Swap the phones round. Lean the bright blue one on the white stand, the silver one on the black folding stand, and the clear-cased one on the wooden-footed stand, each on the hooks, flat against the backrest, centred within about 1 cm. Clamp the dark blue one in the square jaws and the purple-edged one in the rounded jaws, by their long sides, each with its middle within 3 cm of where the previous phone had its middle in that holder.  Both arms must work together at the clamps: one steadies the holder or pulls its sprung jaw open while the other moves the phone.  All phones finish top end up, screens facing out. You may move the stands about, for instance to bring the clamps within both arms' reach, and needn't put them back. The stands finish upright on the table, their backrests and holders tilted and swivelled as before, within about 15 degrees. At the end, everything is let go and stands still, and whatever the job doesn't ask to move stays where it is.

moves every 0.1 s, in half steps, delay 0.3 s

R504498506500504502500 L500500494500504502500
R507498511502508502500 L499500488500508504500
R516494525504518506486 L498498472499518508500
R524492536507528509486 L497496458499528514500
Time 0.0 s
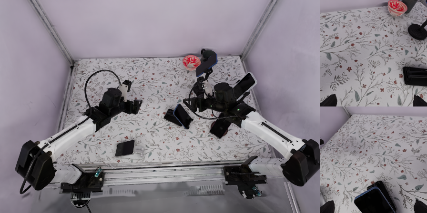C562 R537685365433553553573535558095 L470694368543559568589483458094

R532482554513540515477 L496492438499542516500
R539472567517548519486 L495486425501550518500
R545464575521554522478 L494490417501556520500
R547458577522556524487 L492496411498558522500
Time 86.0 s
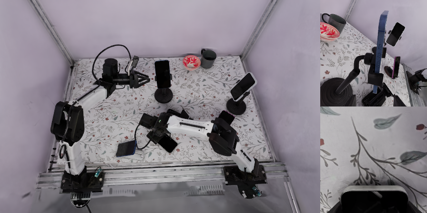C562 R497736335489598515565496575070 L488684391597518517524444421047

R551340542521480546490
R547342547526478554490
R543364547528474558490
R541380545530472558490
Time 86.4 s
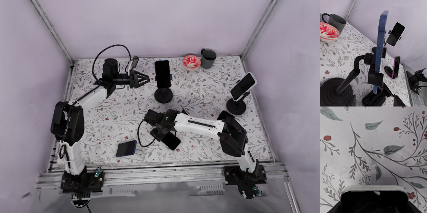C562 R502725338482597519564497577070 L488684391597518517524444421047

R537398549532472558490
R530406552534472559490
R511418541531474548490
R501424538531474548490
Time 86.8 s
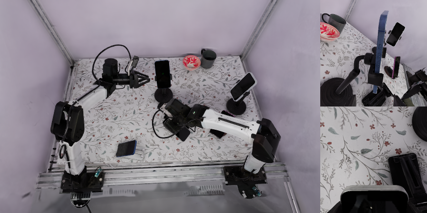C562 R514710345462588528561501579070 L488684391597518517524444421047

R496430534531476544490
R500438528529476544490
R498434526527480538490
R492430524529480538490
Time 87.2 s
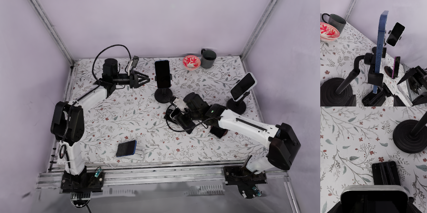C562 R522706352447577535557502582070 L488684391597518517524444421047

R487428519528480536490
R489434515526480534490
R491436515526482532490
R491436513526482532490
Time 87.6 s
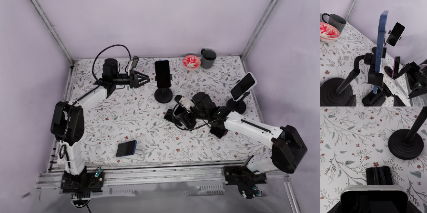C562 R525706356438569538554503584070 L488684391597518517524444421047

R491436509526482530490
R491434509526484530490
R487432507524484526490
R486434503520484524490
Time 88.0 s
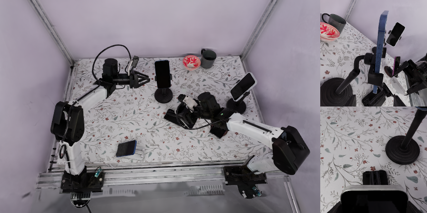C562 R527706358433563539552503585070 L488684391597518517524444421047

R484434501519486519490
R484438499517486517490
R486442497515488515490
R486444497515488515490
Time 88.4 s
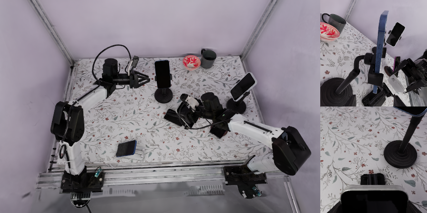C562 R528705360429558541551502586070 L488684391597518517524444421047

R488448499515488515490
R490462499511492511490
R494482500506496506490
R496500500
